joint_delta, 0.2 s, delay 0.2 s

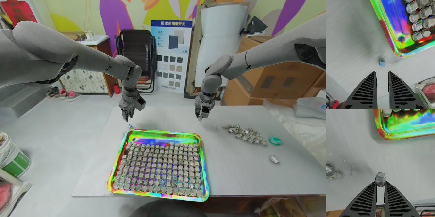R joints 58 -23 -144 -73 -11 21 37, 664 -205 103, 34 -8 -94, 22 98 0, 20. L joints -51 17 139 -59 -22 3 -60, 649 241 99, 13 22 -97, -85 52 0, 32. Base. Camera 50 26 654, 78 0 -63, 0 -100 0

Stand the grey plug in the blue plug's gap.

R503449518482555486523494 L500500500500500500500501 B500500500
